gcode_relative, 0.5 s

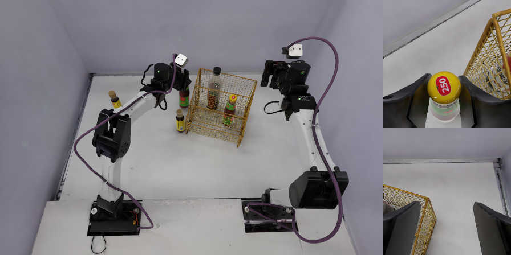R 437 -322 325, 96 -4 -28, -4 -100 1, 68. L 551 20 183, 74 -61 -29, -63 -78 3, 32. Camera -168 2 950, 51 -1 -86, -1 -100 0

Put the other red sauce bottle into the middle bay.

T2 G91 G1 X1.8 Y-0.6 Z2.3 A-0.4 B0.1 C0.3 S0.0
